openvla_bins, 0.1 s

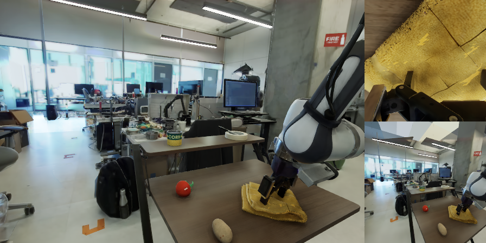R 301 263 594, -14 93 34, -87 5 -48, 89. Camera 361, 4 -98 -17

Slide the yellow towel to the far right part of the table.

137 128 132 128 128 128 254
